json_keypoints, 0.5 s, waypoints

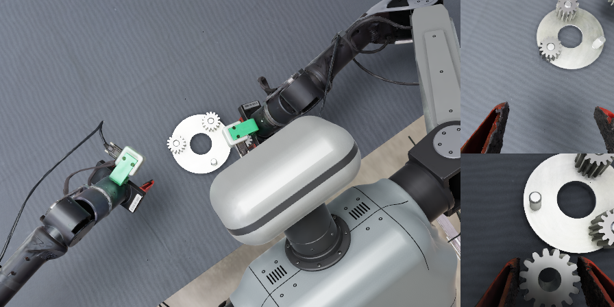R 275 -60 69, 11 53 -84, 98 -21 0, 42. L 339 168 151, 17 -54 -82, -96 -29 0, 70. Camera 108 102 1301, 13 -10 -99, -60 -80 0
{"right": {"points": [261.2, -123.9, 169.3, 244.6, -53.4, 68.7, 305.1, -66.4, 68.7]}, "left": {"points": [319.4, 232.9, 249.9, 296.5, 154.9, 150.9, 382.2, 180.8, 151.2]}}

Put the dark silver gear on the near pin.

{"right": {"points": [270.7, -55.3, 164.3, 271.0, 12.4, 64.7, 290.7, 9.3, 64.7]}, "left": {"points": [319.1, 233.4, 249.8, 295.5, 155.3, 150.9, 382.1, 181.0, 151.1]}}
